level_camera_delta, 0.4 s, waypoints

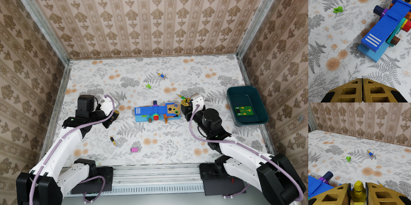R 127 759 434, -49 18 86, 87 2 49, 18. L -199 789 393, 54 67 51, 69 0 -73, 0. Camera 939, -2 87 49, 100 2 0

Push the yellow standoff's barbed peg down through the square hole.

R464495514513495504486 L500500500
